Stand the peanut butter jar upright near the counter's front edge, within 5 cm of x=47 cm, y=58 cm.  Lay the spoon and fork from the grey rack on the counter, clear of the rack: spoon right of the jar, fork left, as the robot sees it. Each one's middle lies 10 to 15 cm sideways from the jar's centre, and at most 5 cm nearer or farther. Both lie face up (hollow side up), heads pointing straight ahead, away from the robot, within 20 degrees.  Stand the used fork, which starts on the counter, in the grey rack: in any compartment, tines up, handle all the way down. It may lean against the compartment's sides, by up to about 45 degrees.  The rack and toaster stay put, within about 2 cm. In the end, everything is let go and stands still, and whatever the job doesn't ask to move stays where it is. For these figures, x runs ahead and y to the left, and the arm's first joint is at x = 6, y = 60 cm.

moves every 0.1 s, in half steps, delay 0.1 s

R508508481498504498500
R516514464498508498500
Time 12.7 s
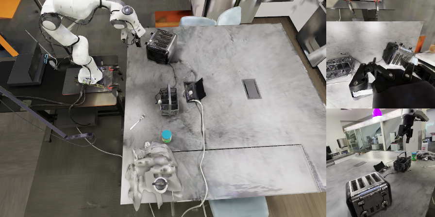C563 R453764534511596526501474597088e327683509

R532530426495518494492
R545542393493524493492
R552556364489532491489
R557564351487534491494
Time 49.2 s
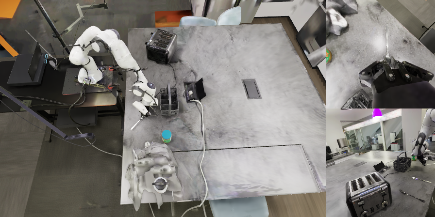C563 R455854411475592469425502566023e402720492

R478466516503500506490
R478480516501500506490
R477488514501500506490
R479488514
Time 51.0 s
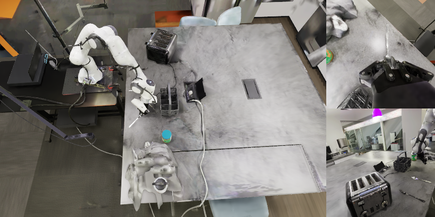C563 R452848414473591470425500566023e398714493

R510486501505502491490
R519470504512504485490
R533438509523508469490
R546410515535512454490
R556384518544512441490
R561368522547514433490
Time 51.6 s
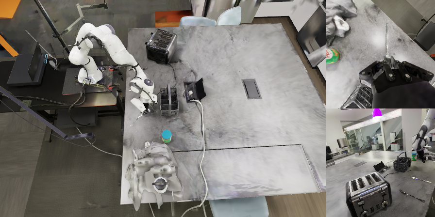C563 R457842415483596479429503571023e394710491

R563364526545516429490
R565366529543518429490
R570374531539522430490
R574380530537524430490
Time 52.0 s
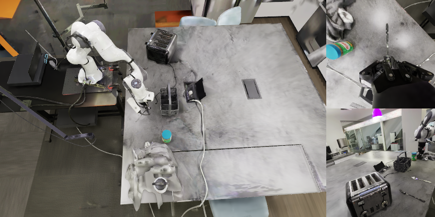C563 R467823417515599501440508580023e381701486

R577388528533528432490
R579392522531532432490
R582398517527536435490
R584402513525540435490
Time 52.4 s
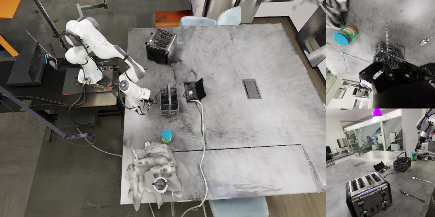C563 R480806421548587514457509590023e373697485

R584404511524544437490
R581406510522546439490
R573428508520542446490
R565448505517540450490
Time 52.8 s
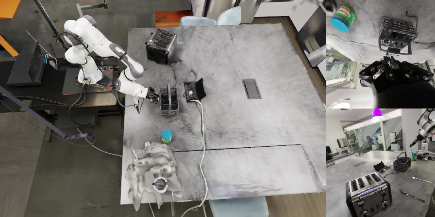C563 R495792424575565512481504598023e371695486

R538496496510528465490
R517536488504518479490
R502572482499508490490
R500590478496506496490
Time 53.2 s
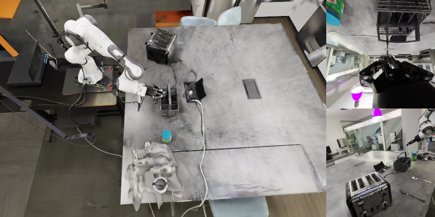C563 R502789427586550506494498600023e373696486

R500602480496504496490
R504608481496502496490
R506612481495502494490
R510612477495502494490
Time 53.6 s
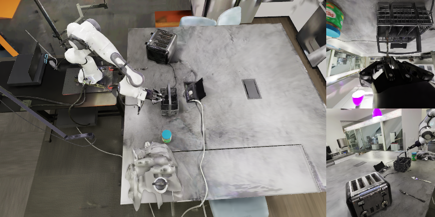C563 R500804428586551505496497600023e377701482

R511600475493502493490
R513588470493502493490
R515564470493502493490
R515544470493502493490
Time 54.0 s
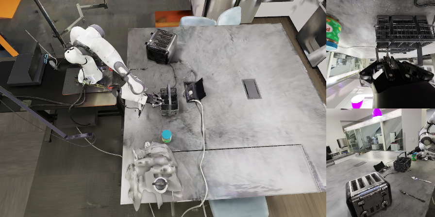C563 R500820428586551506495497600023e382707477

R515522472493502493490
R513508474493504493490
R511500475493504493490
R510498477495504492490
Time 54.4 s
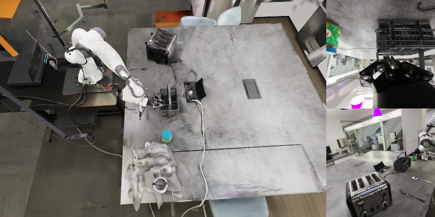C563 R500824427586551506495497600023e384710475

R508498479495502494490
R508500479495502494490
R506502481495502494523
R504504485496502496523
